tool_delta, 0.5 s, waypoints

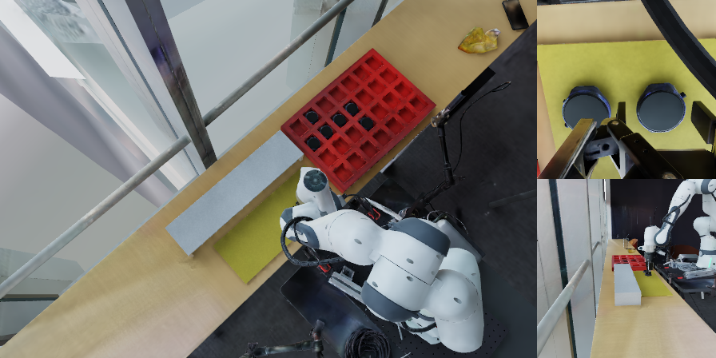R 143 1436 311, 1 100 0, -76 1 -66, 64. Camera 1466, 1 96 28, 100 -1 0

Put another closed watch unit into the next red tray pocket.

R497503504500500500499
